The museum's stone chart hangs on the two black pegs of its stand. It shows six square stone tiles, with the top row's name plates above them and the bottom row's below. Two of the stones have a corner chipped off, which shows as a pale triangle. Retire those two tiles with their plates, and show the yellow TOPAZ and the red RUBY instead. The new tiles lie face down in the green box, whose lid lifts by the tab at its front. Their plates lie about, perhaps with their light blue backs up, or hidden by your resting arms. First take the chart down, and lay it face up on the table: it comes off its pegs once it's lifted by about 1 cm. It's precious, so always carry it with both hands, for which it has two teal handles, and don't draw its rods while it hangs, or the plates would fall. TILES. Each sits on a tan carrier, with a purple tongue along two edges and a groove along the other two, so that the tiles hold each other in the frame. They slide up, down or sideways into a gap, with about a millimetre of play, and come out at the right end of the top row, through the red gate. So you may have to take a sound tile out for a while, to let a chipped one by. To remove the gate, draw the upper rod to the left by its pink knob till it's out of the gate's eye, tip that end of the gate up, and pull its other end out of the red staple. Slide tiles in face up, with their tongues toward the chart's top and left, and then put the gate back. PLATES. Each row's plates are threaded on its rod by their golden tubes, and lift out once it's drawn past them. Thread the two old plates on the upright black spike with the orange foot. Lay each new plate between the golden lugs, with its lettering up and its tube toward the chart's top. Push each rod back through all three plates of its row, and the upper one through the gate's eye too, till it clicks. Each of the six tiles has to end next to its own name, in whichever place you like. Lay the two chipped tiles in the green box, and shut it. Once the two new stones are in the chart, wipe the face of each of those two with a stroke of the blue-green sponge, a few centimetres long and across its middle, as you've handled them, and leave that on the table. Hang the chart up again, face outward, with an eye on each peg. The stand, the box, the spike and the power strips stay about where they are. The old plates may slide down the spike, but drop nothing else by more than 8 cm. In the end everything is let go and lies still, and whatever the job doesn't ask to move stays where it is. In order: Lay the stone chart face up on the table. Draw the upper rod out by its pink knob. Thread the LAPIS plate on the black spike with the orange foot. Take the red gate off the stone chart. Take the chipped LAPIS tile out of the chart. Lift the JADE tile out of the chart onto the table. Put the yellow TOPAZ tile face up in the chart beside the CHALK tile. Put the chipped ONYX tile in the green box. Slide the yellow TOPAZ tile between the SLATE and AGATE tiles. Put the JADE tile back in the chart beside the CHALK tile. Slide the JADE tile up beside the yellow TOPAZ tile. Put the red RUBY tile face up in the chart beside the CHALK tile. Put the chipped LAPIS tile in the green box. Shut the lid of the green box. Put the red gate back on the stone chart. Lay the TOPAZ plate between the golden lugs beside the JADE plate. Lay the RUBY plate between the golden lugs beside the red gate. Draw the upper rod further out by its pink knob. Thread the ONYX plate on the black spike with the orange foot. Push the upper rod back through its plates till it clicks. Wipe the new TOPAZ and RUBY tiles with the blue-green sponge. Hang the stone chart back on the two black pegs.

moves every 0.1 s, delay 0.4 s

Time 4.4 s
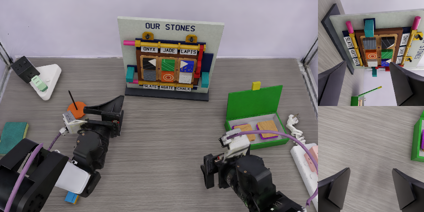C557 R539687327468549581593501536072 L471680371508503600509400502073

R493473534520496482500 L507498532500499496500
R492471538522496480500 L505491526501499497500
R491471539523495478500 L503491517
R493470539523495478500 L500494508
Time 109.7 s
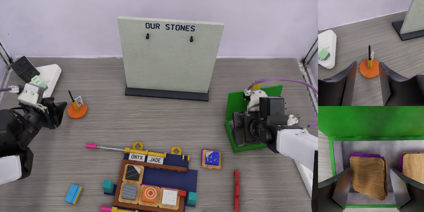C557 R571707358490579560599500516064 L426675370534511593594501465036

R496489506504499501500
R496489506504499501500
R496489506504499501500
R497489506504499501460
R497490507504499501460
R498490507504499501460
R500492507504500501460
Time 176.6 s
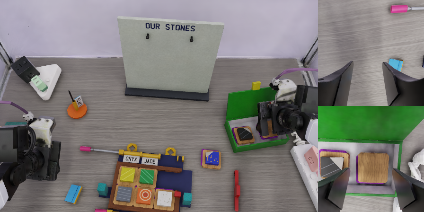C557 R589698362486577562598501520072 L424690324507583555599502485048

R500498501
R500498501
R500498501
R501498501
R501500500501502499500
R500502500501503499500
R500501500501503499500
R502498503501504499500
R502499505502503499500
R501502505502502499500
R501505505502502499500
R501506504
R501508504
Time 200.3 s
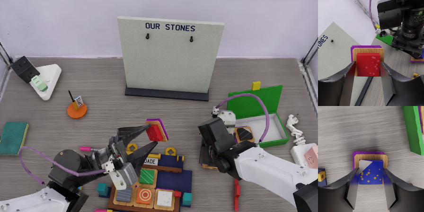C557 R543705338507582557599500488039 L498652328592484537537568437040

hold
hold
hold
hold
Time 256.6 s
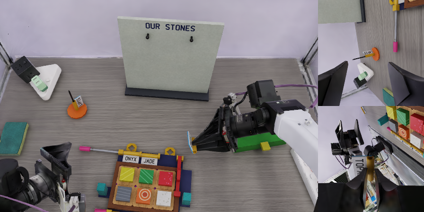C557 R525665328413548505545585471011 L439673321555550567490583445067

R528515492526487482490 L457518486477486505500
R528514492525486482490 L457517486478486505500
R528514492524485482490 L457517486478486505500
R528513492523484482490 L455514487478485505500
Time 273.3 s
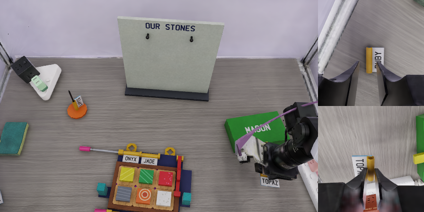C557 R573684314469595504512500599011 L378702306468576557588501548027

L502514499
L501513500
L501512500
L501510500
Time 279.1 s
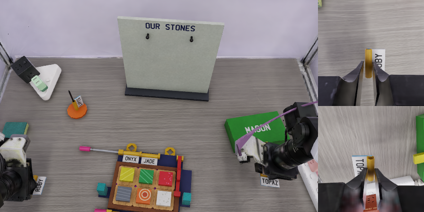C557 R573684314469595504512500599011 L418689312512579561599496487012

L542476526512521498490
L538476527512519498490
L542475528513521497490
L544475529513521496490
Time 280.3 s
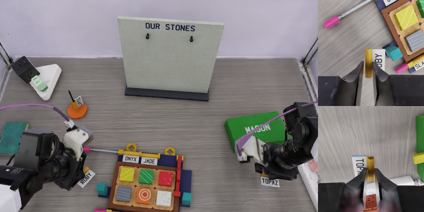C557 R573684314469595504512500599011 L451690319545578544577492437012

L550476524512523493490
L546477523512521493490
L550478522511523493490
L551479520511524492490
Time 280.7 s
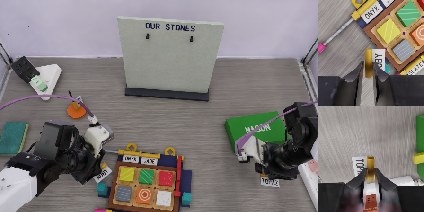C557 R573684314469595504512500599011 L462690322553577537565492424012

L549478520511522492490
L551481518510523492490
L552482517509524492490
L548481516509522492490
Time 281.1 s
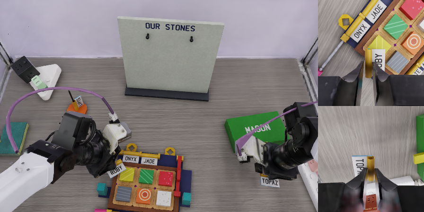C557 R573684314469595504512500599011 L473690326560575528549492413012

L550485514508523493490
L549488510507524493490
L546488509506522493490
L547492508506523493490
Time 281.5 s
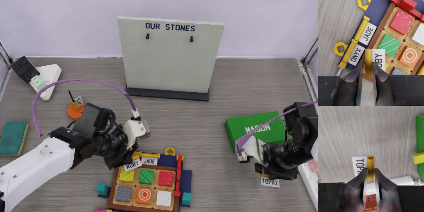C557 R573684314469595504512500599011 L487691331567572516529494405012

L544493506505522493490
L542492506505521493490
L536495504504518493490
L528496501503515494490
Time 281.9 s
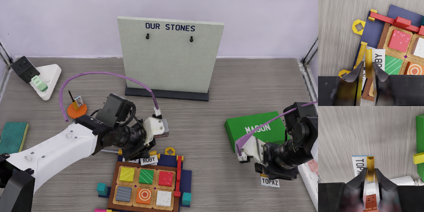C557 R573684314469595504512500599011 L498694334570571505512496401012

L524495500503512494490
L522493501503510494490
L519489500504508493490
L517487501503507493490
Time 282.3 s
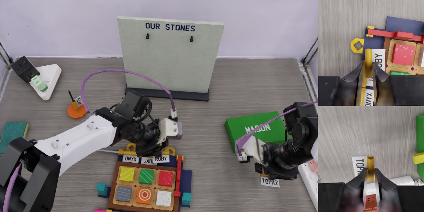C557 R573684314469595504512500599011 L505698336571571497499497400012

L515487501503506493490
L515490502503505493490
L514492502503504493490
L514492503504504493490
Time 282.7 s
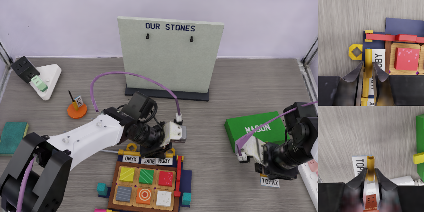C557 R573684314469595504512500599011 L507701336570571493494496400012

L514493502504504493490
L513493501503504494490
L512493500502504494490
L511493499502504495490
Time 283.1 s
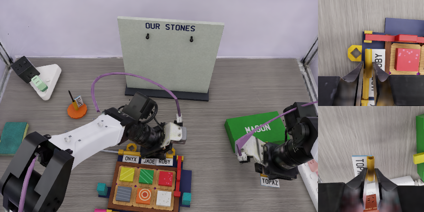C557 R573684314469595504512500599011 L508702336571570493493497400012

L511493499502504495490
L510493499502504495490
L510493499502503496490
L508494499501503497490
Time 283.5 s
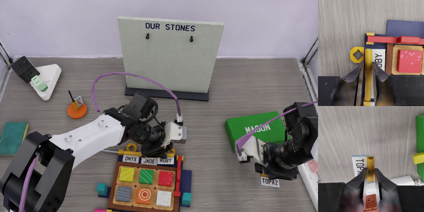C557 R573684314469595504512500599011 L508702337572570493493498400012

L506494500501502498490
L503494501
L501493504
L501493504
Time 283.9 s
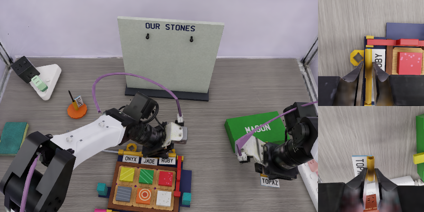C557 R573684314469595504512500599011 L510702336573568492490499400012

L501494504
L500495503
L499497502
L498498501
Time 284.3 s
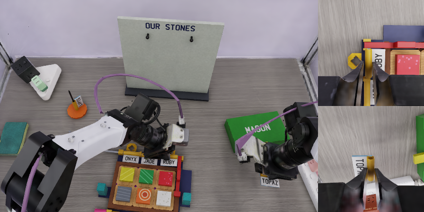C557 R573684314469595504512500599011 L511702335573567491489499401012

L499498501
L499498500
L500498500
hold
L500498500
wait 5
L500503499500500499490
L500507499500500497490
L500507499
L500507498
L499508497
L499508497
L493508497
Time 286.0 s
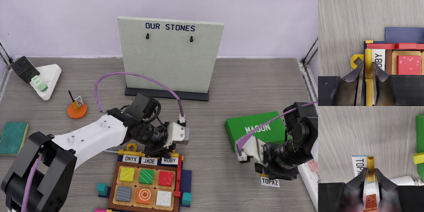C557 R573684314469595504512500599011 L512701336574566492489500401012

L488507498
L487504500
L491500502
L495498501
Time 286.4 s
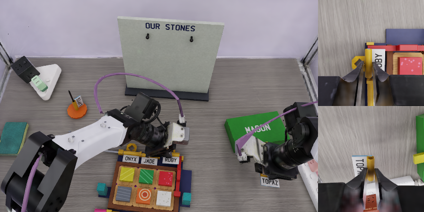C557 R573684314469595504512500599011 L512701336575565491488501401012

L496499500
L496499500
L496499500
L496499500
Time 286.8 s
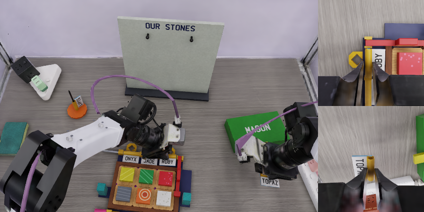C557 R573684314469595504512500599011 L510703336576565491489499401012

L496499500
L496499501
L497502501500499502490
L498506501
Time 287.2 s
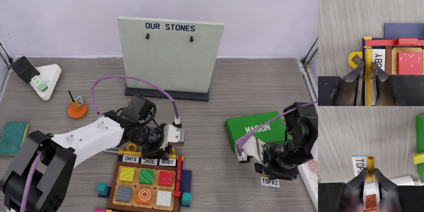C557 R573684314469595504512500599011 L510703336576565490488499401012

L498510501500499503490
L498510501500499504490
L498510501500499504490
L498510501500499503490
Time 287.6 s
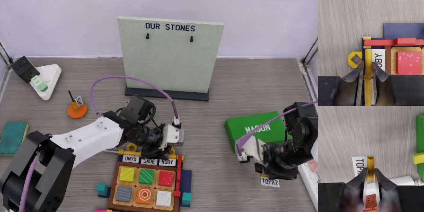C557 R573684314469595504512500599011 L510702335576564490488500401012

L498510502500499503490
L498510501500499503490
L498510501500499503490
L498510502500499503490
L501509501500499505490
L503509501501499507490
L502508501500499507490
L502505501499499505490
L501502501
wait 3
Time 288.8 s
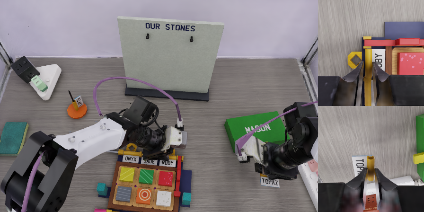C557 R573684314469595504512500599011 L510704336573568492488501401012

hold
hold
hold
hold
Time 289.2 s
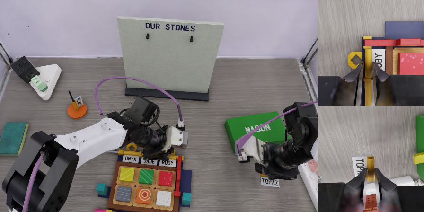C557 R573684314469595504512500599011 L510705336572569492488500401012

hold
L501500499500500500514
L501500499500500500506
L501500499500500500505
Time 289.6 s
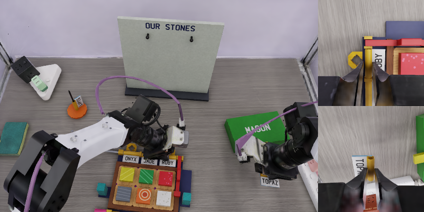C557 R573684314469595504512500599011 L510705336572569491488500401012

L502498499
L503498500
L503498500
L503498500
L502488500
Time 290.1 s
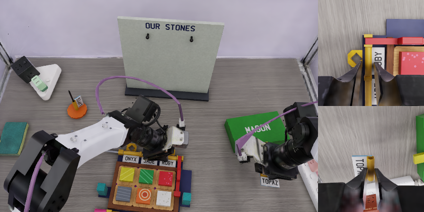C557 R573684314469595504512500599011 L509705336571570492489500401018

L502479500
L502472500
L502467499
L501467498
L500467497
L486467499502500503500
L471469502503500508500
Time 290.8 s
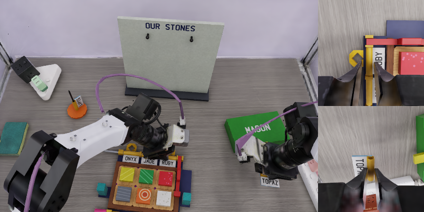C557 R573684314469595504512500599011 L510703337570571491489499401018

L466472503504501510500
L455478506505501514520
L450484506506501517520
L452488503505502517515
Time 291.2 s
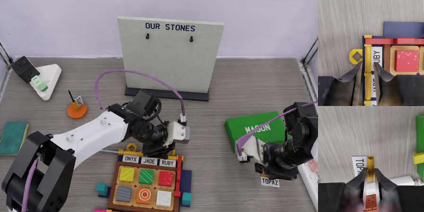C557 R573684314469595504512500599011 L508699335568572490489496401018

L449489503506503518500
L448489504506503518500
L451488505506503517500
L449488506507503518500
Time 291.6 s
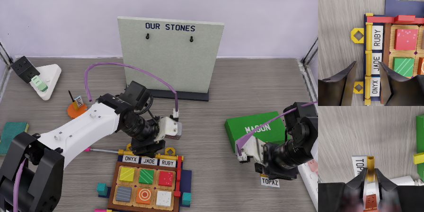C557 R573684314469595504512500599011 L496697338558581491491496401037

L448489506507503519500
L451489505507503518500
L448490505506503519500
L446492505505503519500
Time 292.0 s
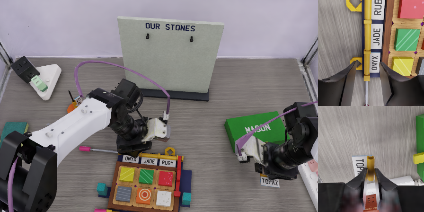C557 R573684314469595504512500599011 L484698339544589492491496400037

L451492503505503517500
L450495503504503518500
L452498501504503518500
L461498497502503515500
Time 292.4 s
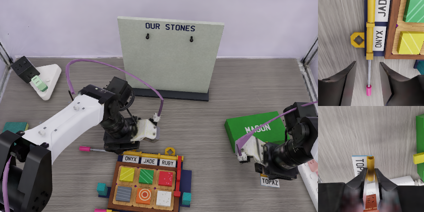C557 R573684314469595504512500599011 L471699341529596495491498400037

L470506495501503511500
L479510495501503508500
L484510494501503506500
L488511497502503504500
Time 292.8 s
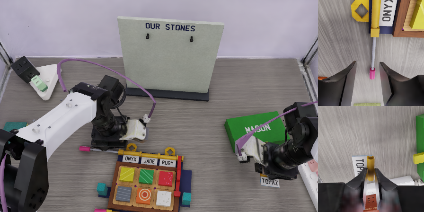C557 R573684314469595504512500599011 L459700344514599499491500400037

L490510501502503503500
L491508501502502502500
L491508501501502502500
L490511499
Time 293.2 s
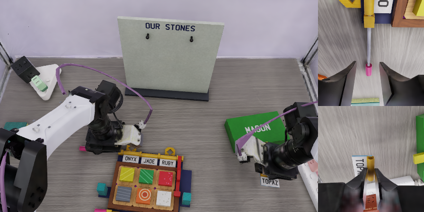C557 R573684314469595504512500599011 L456703342510599498490499401037

L490513497500502503500
L490513496499502503500
L488512496499502503500
L485510497499502503500
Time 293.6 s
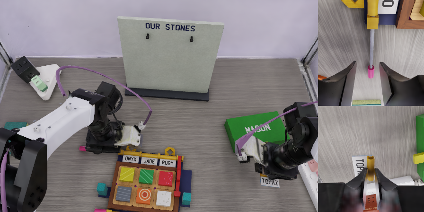C557 R573684314469595504512500599011 L456704344511599500490501401037

L485509497499502503500
L486508496498502503500
L490506495498502503500
L492506495498503503500
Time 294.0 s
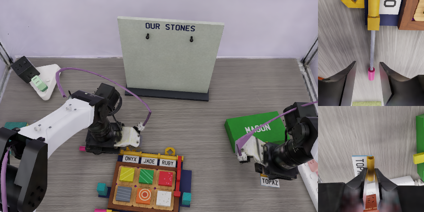C557 R573684314469595504512500599011 L455706344511599500490501401037

L492506494498502503500
L492506495498502503500
L493506495499502502500
L494504496
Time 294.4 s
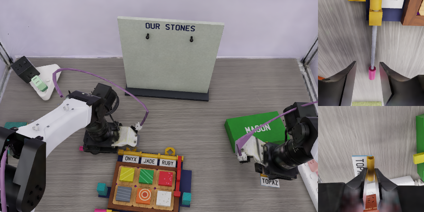C557 R573684314469595504512500599011 L454706344511599500490501401037

L496502498
hold
L501497502
L501497501
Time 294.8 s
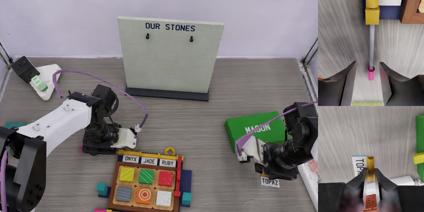C557 R573684314469595504512500599011 L452708343509600499488500401037

L501497501
L501497501
L501498501
L501498501
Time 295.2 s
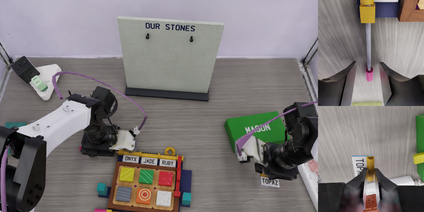C557 R573684314469595504512500599011 L452709343509600499488500401037

L501498501
L501498501
L501498500
L501498500500500500472
L501498500500500500472
L501498500500500500480
L501498500
L501498500
L501498500
L501498500
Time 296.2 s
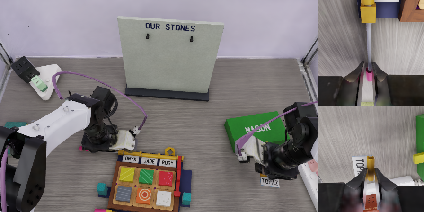C557 R573684314469595504512500599011 L452709343509600499488500401009

L494498500
L487498500
L476498501
L466498502
L459499502
L458500502
L461501502
L465501501
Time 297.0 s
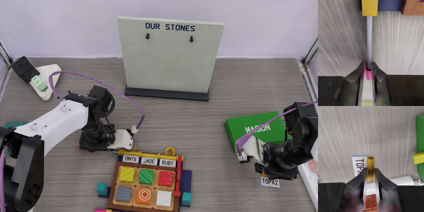C557 R573684314469595504512500599011 L447708344509600499489500401009

L472501500500503501500
L477501498500503501500
L481501497
L482502497
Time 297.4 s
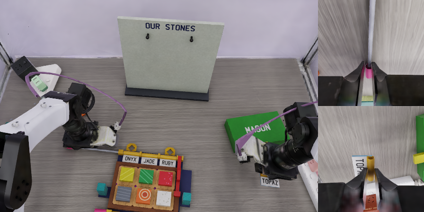C557 R573684314469595504512500599011 L435708346509600500491501400009

L483502497
L486502497
L487502497
L487502497
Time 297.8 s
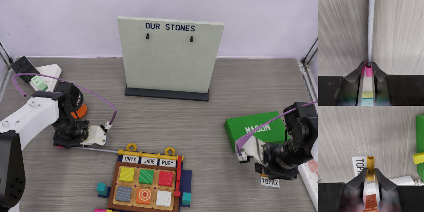C557 R573684314469595504512500599011 L430708346509600500489501401009

L486502497
L488502496
L491502496
L494502496
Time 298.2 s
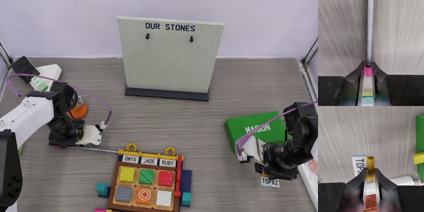C557 R573684314469595504512500599011 L427708347509600501489502401009

L495502496
L495502496
L495502495
L495502495
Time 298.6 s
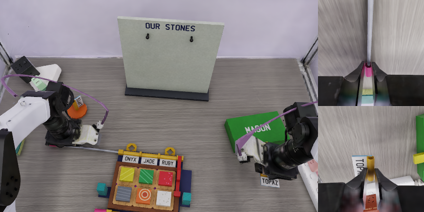C557 R573684314469595504512500599011 L425708347509600501489502401009

L496502495
L498501497
hold
L502499500
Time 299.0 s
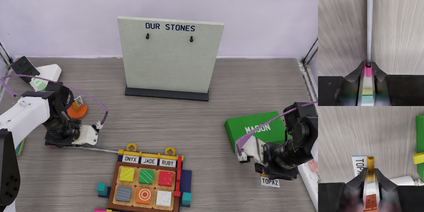C557 R573684314469595504512500599011 L425708346509600500488501401009

L502499500
L502499500
hold
hold
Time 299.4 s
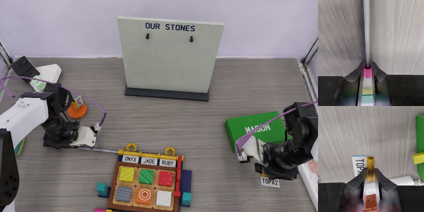C557 R573684314469595504512500599011 L424708346508600500488501401009

hold
L501500500499500500517
L501500500500500500517
L500500500500500500513
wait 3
L501490501
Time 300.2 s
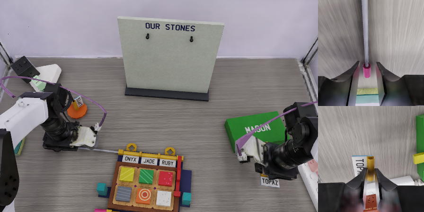C557 R573684314469595504512500599011 L423708345508600499488500401026

L500481501
L500474501
L500469504
L500472504
L500477501
L514483498
L529486496499499502500
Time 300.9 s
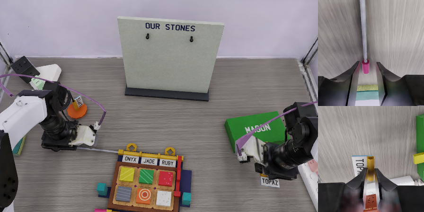C557 R573684314469595504512500599011 L423703345508600499488500401026

L538487497
L545489497501498503500
L543492498502497504500
L540494498502495504500
